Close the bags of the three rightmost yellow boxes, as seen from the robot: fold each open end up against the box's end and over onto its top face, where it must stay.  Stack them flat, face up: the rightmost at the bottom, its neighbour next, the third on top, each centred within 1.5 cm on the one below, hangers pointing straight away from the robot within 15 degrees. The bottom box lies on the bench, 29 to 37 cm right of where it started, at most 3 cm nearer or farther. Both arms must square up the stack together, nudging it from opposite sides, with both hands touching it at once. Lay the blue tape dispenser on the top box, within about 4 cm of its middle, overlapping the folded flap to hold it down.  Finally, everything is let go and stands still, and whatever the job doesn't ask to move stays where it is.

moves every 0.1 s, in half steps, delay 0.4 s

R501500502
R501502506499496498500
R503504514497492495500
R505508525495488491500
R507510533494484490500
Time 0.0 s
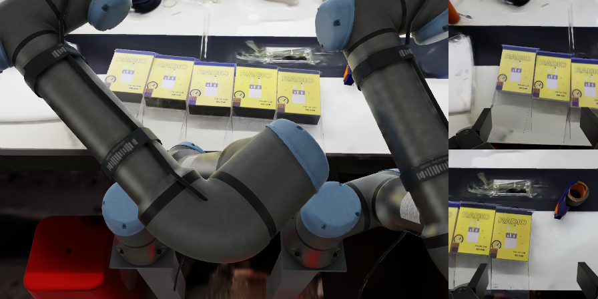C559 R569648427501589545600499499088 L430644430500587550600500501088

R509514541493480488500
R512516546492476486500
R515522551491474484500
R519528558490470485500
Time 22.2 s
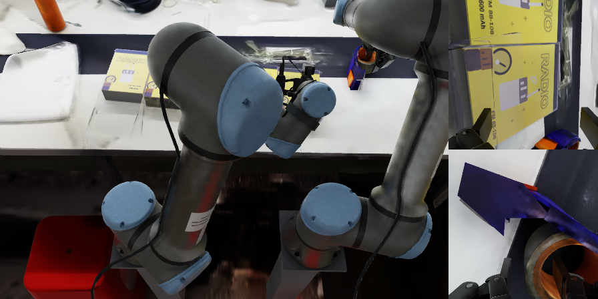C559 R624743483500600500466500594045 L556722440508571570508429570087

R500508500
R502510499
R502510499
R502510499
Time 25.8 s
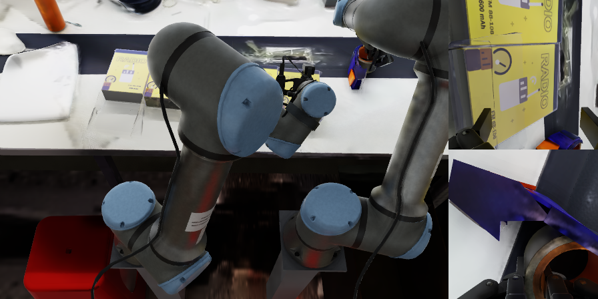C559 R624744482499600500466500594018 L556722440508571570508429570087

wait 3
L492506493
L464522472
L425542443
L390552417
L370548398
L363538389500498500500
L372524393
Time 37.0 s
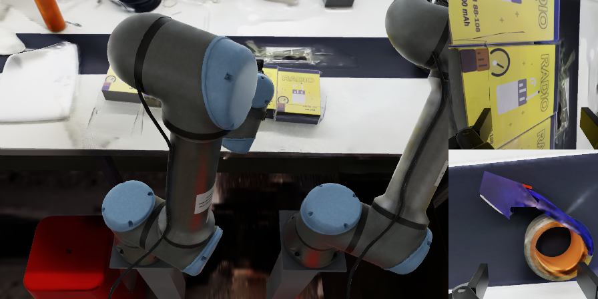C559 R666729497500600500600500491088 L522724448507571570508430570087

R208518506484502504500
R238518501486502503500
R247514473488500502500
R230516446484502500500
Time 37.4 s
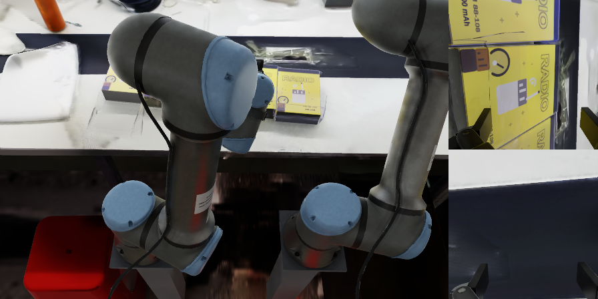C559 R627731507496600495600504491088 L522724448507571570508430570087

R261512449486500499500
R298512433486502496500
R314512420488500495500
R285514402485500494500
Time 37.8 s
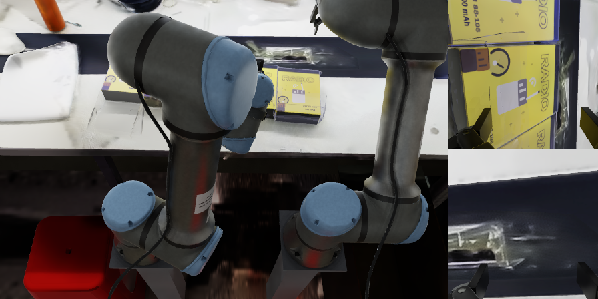C559 R579733505494599486599505490088 L522724448507571570508430570087

R374508433491500496500
R445504467
R487502489
hold
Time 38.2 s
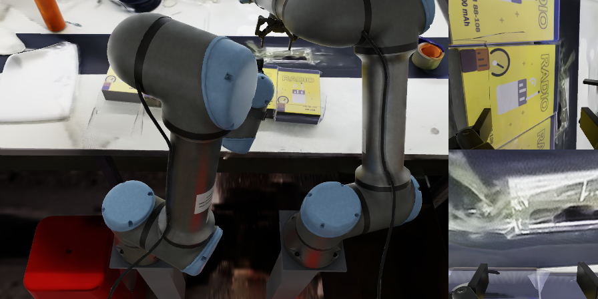C559 R538735492496597477599502489088 L522724448507571570508430570087

hold
hold
hold
R499506498 L500506491491502500500
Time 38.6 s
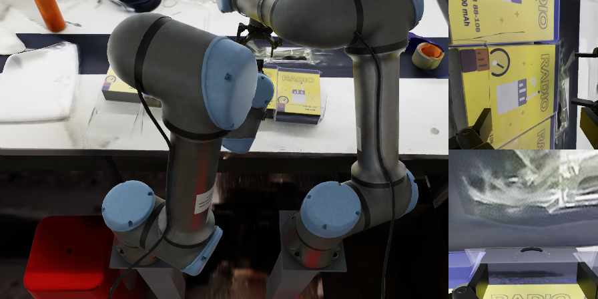C559 R526736486497597474599500489088 L522724448507571570508430570087

R499508498 L497514483482502501500
R499512498 L497516479478500501500
R499512498 L497514483480500502500
R499516498 L499516487483500503500
R499516498 L499516489485500502500
R499514498 L500508496491500500500
R501512497 L500508500493500499500
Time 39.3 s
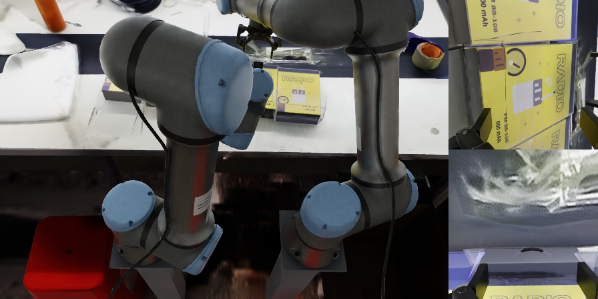C559 R526737485497597474599500489088 L522728445507578562509438578087

R499512498 L501510502493500499500
R500512500 L501512502493500499500
R500512500 L498516501
R501512497 L499514503496500500500
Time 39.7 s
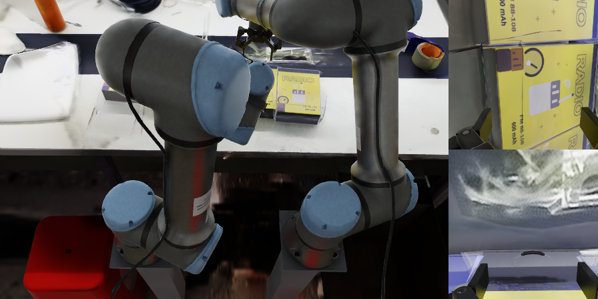C559 R526739485497597474599500489088 L521731442506584554510445583087

R501514497 L499516503
R501512497 L499512503496498500500
R499512498 L499512503
R499512498 L500510504
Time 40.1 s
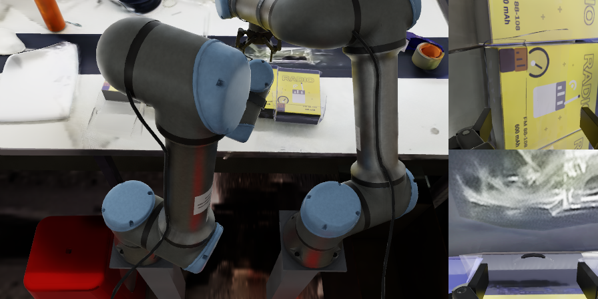C559 R526740485497597474599500489088 L521733442506586551510448585087

R499514498 L500510504
R500514496 L500508504
R500512496 L500506504
R500512496 L500508504
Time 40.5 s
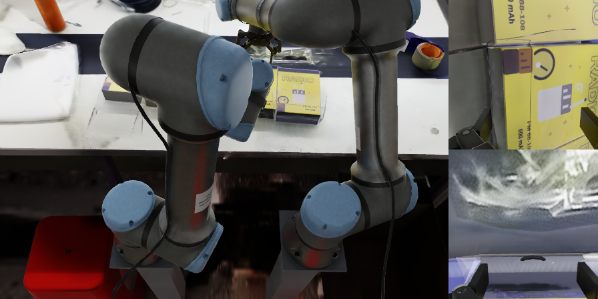C559 R526742484497597474599500489088 L521736443506587550509450586087

R500508500 L500506504
R499510498 L500504504
R499508498 L500502504
R498508497 L501502506
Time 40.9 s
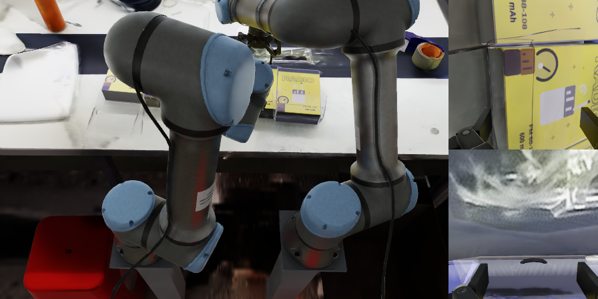C559 R526743484497597474599500489088 L521737443506587550509450586087

R500508496 L501504506
R500508496 L501504506
R501506497 L500504504
R499504498 L500502504
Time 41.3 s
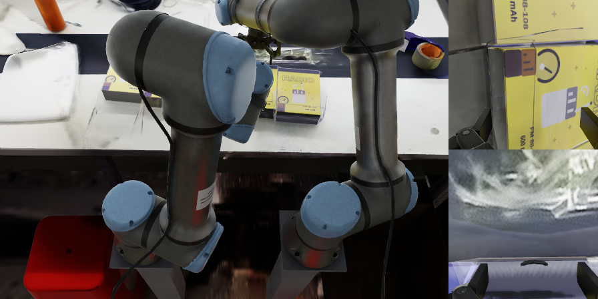C559 R526744484497597474599500489088 L521738443506587549509450586087

R499502498 L498500505
R500502496 L499498507
R500502496 L501498506
R500500496 L501500506
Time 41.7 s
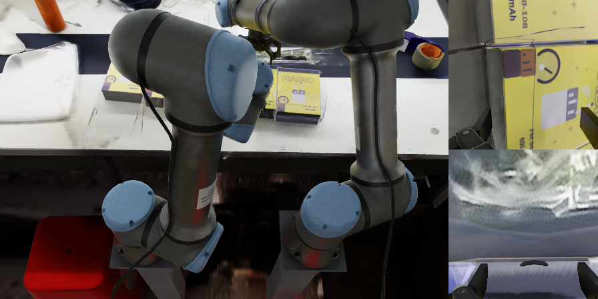C559 R526745483497597474599500489088 L522739444506587549509450586087

R498498497 L501500506
R499498494 L501500506
R500500496 L501498506
R500500496 L501498506
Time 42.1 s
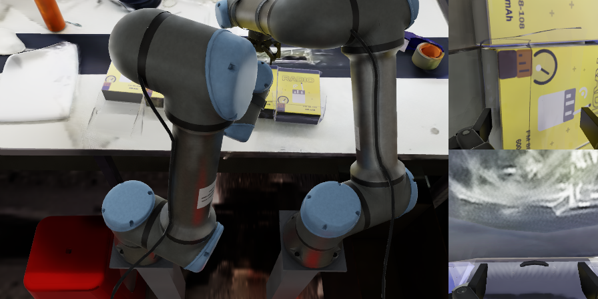C559 R526746482497597474599500489088 L522739445506587550509450586088

R500502496 L499496507
R500502496 L499496507
R500502496 L500496504
R500502496 L498496505
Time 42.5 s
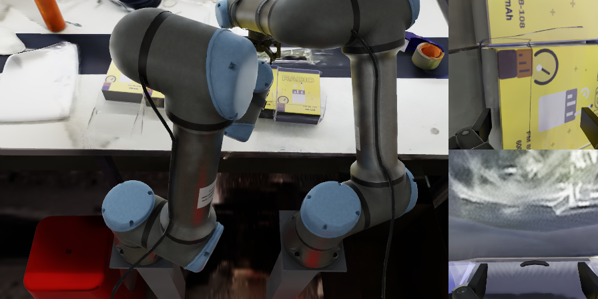C559 R526745482497597475599500489088 L522740445506587549510451586088

R500502496 L498496505
R500502496 L498496505
R500502496 L498496505
R500502496 L498496505
R500502496 L498496505
R500502496 L498496505
R500502496 L498496505
R500500496 L500494504
R500498496 L500492504
R500486496 L500482504
R500476496 L498470505
R499480498 L499470507
R499490498 L499480507
L501490506
L501490506
L501490506
L501490506
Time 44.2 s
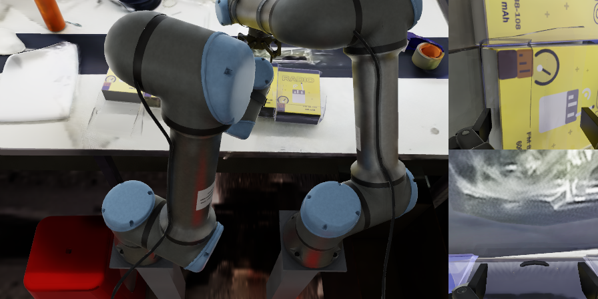C559 R526743482497597474599500489088 L522737445506587549510451587088

L501490506
L501490506
L501490506
L501490506
L501490506
L501490506
L501490506
R499488498 L501478506
R499476498 L501466506
R499466498 L499456507
R499466498 L499456507
R499466498 L501456506
R499466498 L501456506
R501466497 L501456506
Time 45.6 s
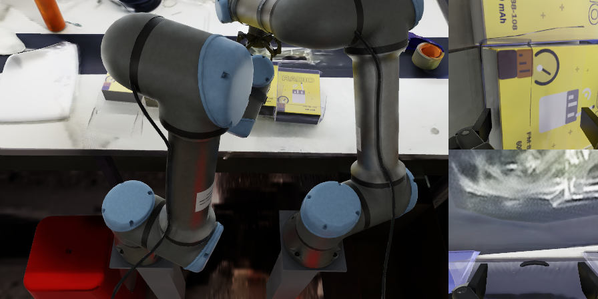C559 R526740482497597474599500489088 L522735445506587548510451587088

R499466498 L501456506
R499478498 L501468506
R499490498 L501480506
L501488506
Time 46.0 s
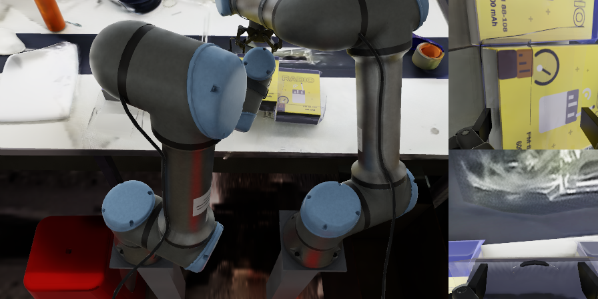C559 R526734482497597474599500489088 L522729445506587548510451587088

L501488506
L501488506
L501488506
L501488506
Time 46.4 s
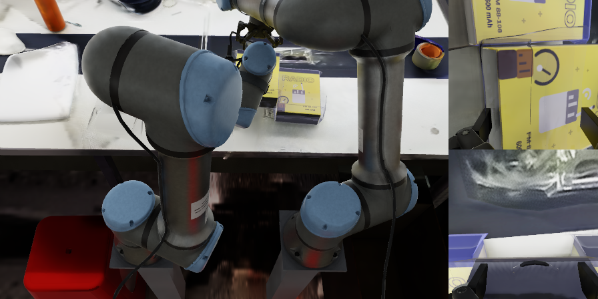C559 R526731482497597474599500489088 L522726445506587549510451587088

L501488506
L501488506
L501488506
L501488506
L501488506
L501488506
R505490497 L506478506
R510480497 L509468504
R518476495 L518464504
R522480495 L523470504
R528490493 L529480502
R529496491 L530486501
R531500490 L532490500
R532500491 L530494501
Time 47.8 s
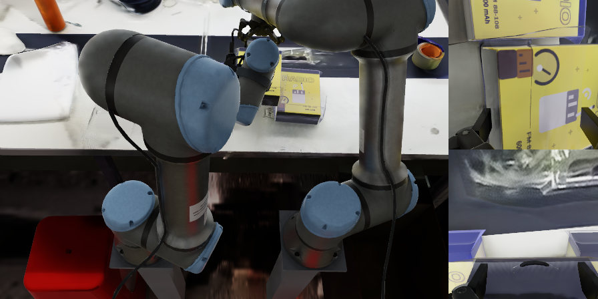C559 R528728482497597474599500489088 L523723445505587549510451587088

R532500491 L530494501
R532500491 L530494501
R531500490 L531494499
R532500491 L531494499
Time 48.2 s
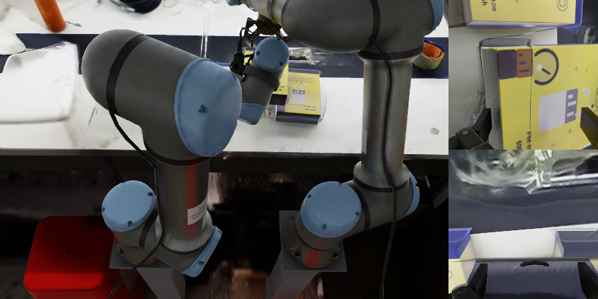C559 R533727481497597475599500489088 L529721444506587549510451586088

R532500491 L530494501
R530500492 L530494501
R531500490 L530496501
R532500491 L531496499
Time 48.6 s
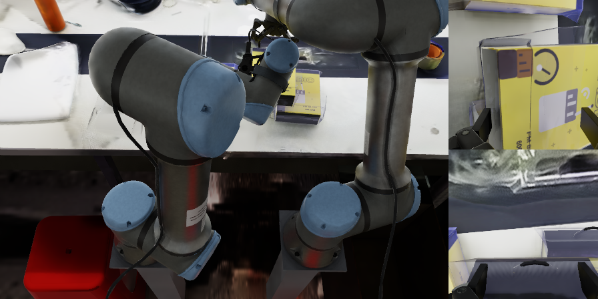C559 R538727480497597475599500489088 L534721443506587549510451586088

R532500491 L532496500
R532500491 L532494500
R532500491 L530494501
R531500490 L530494500
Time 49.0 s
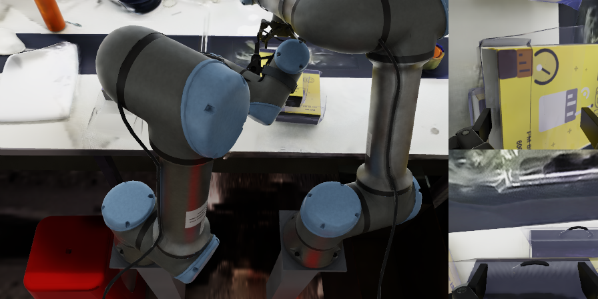C559 R544727479497597475599500489088 L540721442506587549510451586088

R529500491 L530496500
R532500491 L532496500
R532500491 L532496500
R532500491 L532494500
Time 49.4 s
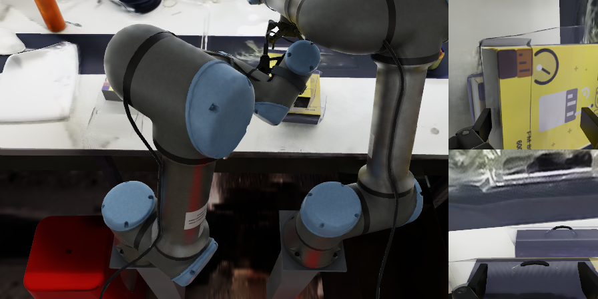C559 R550727478497597475599500489088 L545721441506587549510451586088

R529506491 L530500500
R529510491 L528504501
R518510492 L517504502
R511512496 L512504505
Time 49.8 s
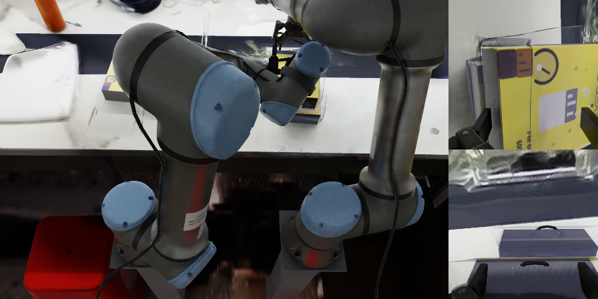C559 R555727477497597475599500489088 L551721440506587549510451586088

R507518496 L507506505
R507524496 L507508505
R504526495 L503506505
R502516499 L501500502
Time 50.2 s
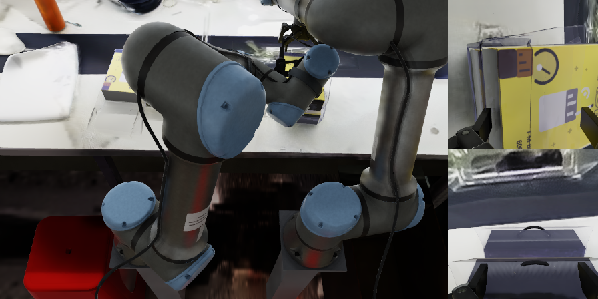C559 R559728477497597475599500489088 L555722439506587549510451586088

R503510501 L499498498
R503500505 L498492492
R503494514 L499488489
R503482514 L500474488
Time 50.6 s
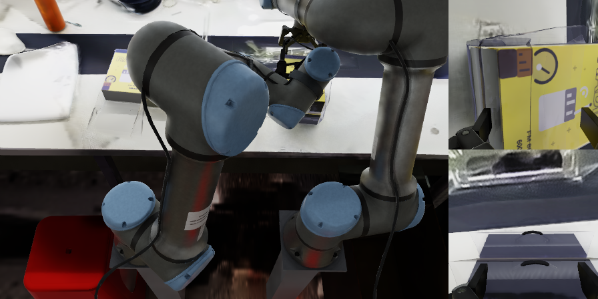C559 R560731477497597475599500489088 L556724439506587549510451586088

R504474511 L500466491
R504470507 L499460494
R502468508 L500460496
R501480506 L501472497
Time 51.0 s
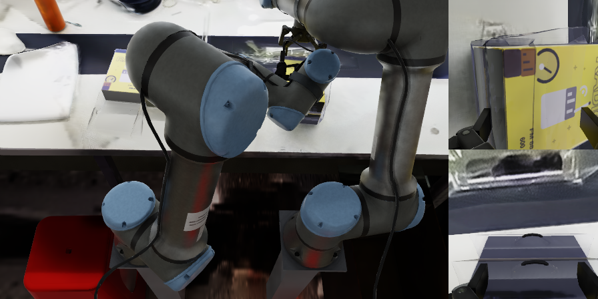C559 R560731478497597474599500489088 L556724438506587549510450586088

R502490503 L500482500
R503496501 L501492502
L501492502
L501492502
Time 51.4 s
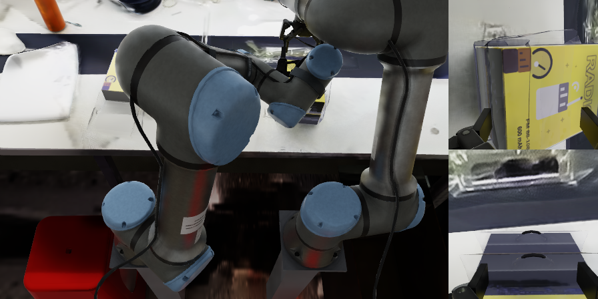C559 R560726479497596474599500489088 L555719436505587549510451586088

L501492502
L501492502
L500494500
hold
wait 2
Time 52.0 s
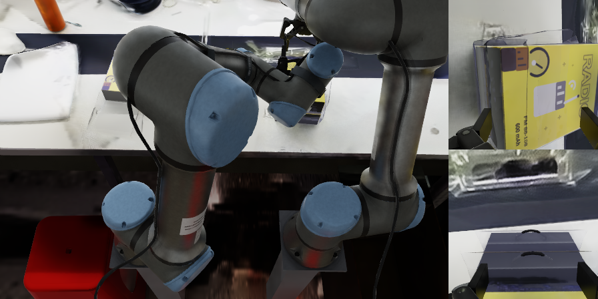C559 R560726479497596474599500489088 L556718436506587549509450586088

hold
L490506499
L462518494503494501500
L422532484507488501500
L383544471510480501500
L353550458513476502500
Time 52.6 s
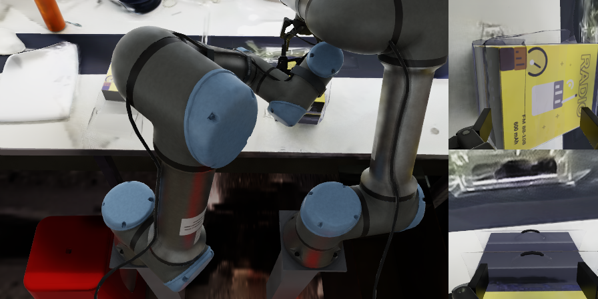C559 R560725479497597474599500489088 L555717436506587550509450586088

L335552445514472501500
L326546430514470501500
L329538419514470501500
L340528413514472501500
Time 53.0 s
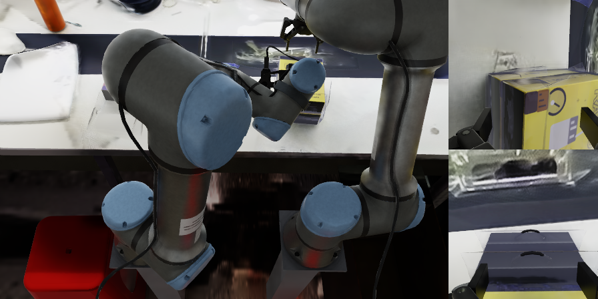C559 R560725479497597474599500489088 L540723433501584554503446584088

L361520419512476500500
L393510431509482500500
L435504456507488501500
L470502480504496500500
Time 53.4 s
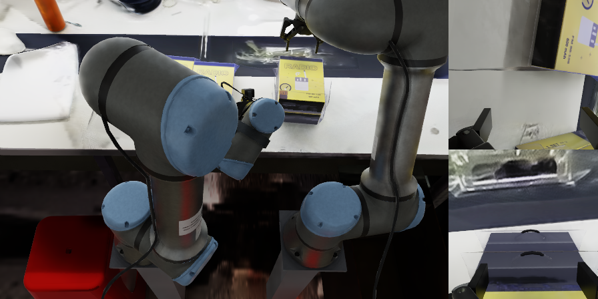C559 R560725479497597474599500489088 L510731420490579560488439578088

L493502495
L499504498
hold
hold
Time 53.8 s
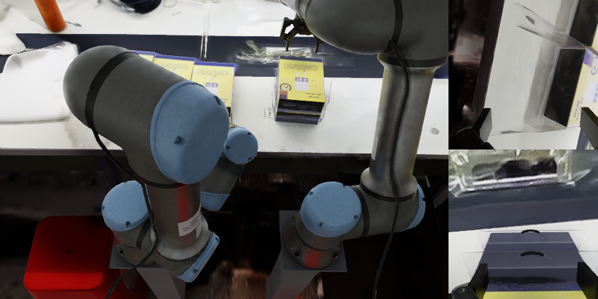C559 R560725479497597474599500489088 L492733409483575563480434573088

hold
hold
L498512501
L498522501
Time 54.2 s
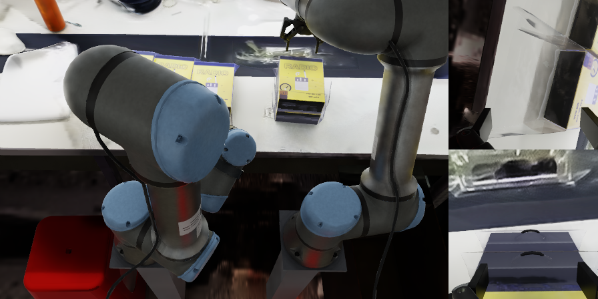C559 R560725479497597474599500489088 L491733408483575564480434573088

L498532501
L497532499
L497532499
L497532499
L499532503
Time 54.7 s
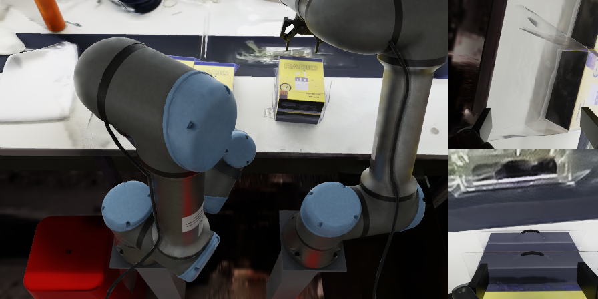C559 R560725479497597474599500489088 L491735409483575564480434572088

L498532505
L499522510
L501512513
L500504521
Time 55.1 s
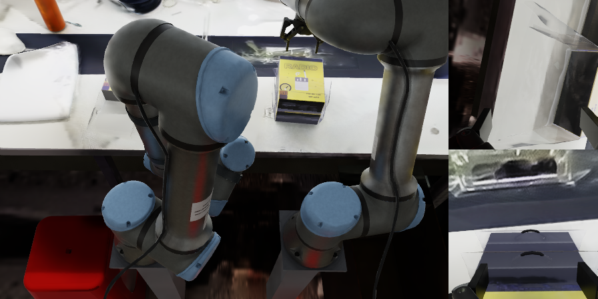C559 R560725479497597474599500489088 L491740409483575564480434572088

L501504527
L501498531
L503494530
L501490527
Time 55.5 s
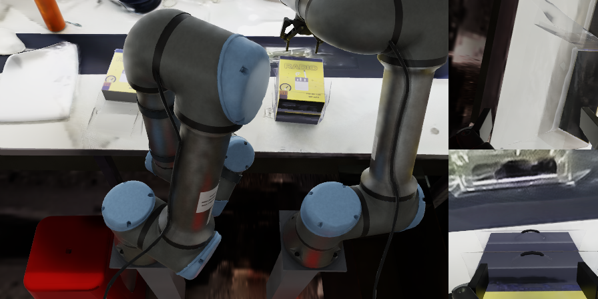C559 R560725479497597474599500489088 L491744411483575564480434573088

L503482521
L502474520
L503470517
L503470517500502500500
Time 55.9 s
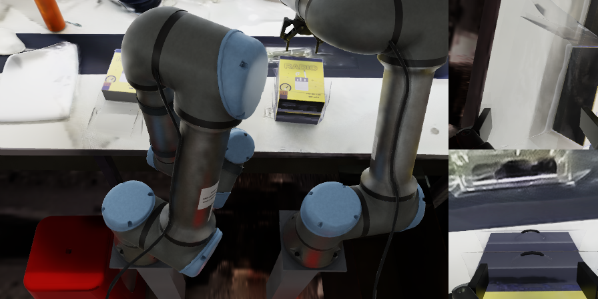C559 R560725479497597474599500489088 L492744416483576563480434573088

L504472516501506502500
L503470517503506501500
L502472520503506501500
L500472521502506499500
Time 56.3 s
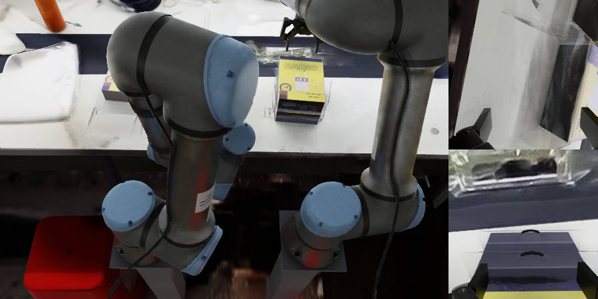C559 R560725479497597474599500489088 L492740420483576563480435573088

L501474522500508500500
L498476522502508499500
L499476523503508501500
L497478524503506501500
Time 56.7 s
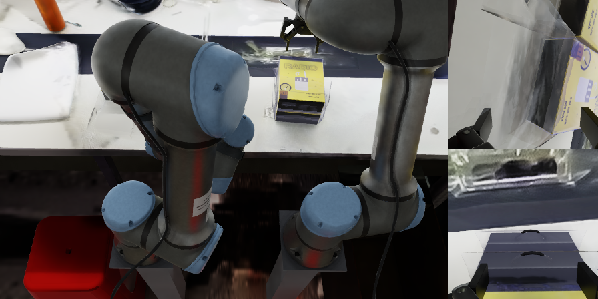C559 R560725479497597474599500489088 L492735423485575565483434573088

L499478528502506499500
L498480529502506499500
L499482528502508499500
L499484528503508501500
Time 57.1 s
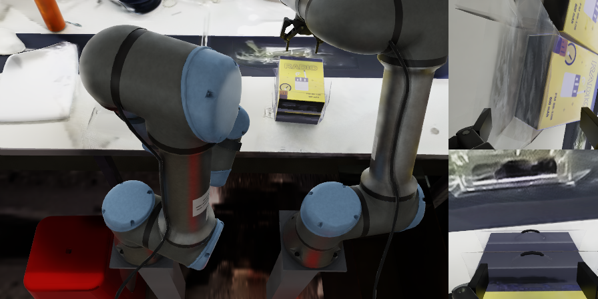C559 R560725479497597474599500489088 L492731427488574566487433573088

L499488530503508501500
L499488530503506501500
L497494531500506500500
L499496530500508500500
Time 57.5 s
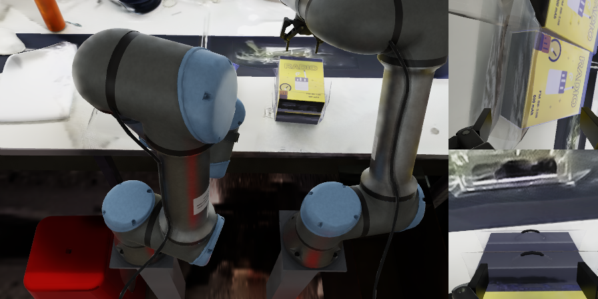C559 R560725479497597474599500489088 L492728432491574567490433573088

L497498531500508500500
L499498530500508500500
L498500533500508500500
L499500530503508501500
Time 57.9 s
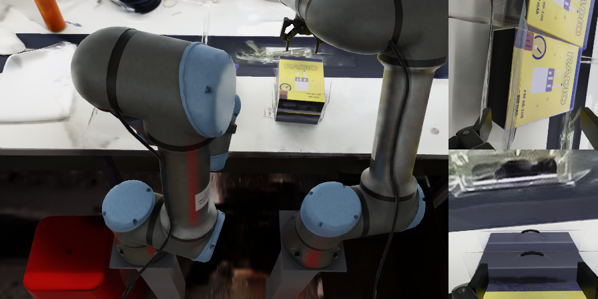C559 R560725479497597474599500489088 L492726437494573568493432573088

L497504531503510501500
L496506530503510501500
L495510532500512500500
L496512530502510499500
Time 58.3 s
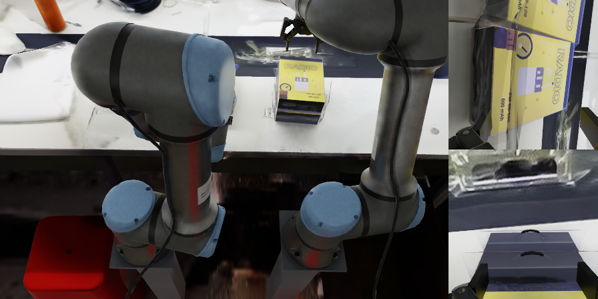C559 R560725479497597474599500489088 L492725443498573569497431573088

L496514530502512499500
L497514527503510501500
L498512529501508502500
L501510527
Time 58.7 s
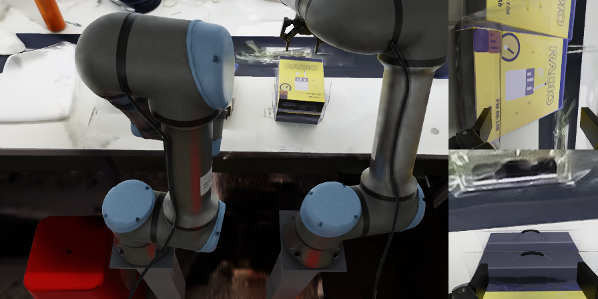C559 R560725479497597474599500489088 L491726449502571570502430571088

L501508527
L502508520
L497502504
L493498492
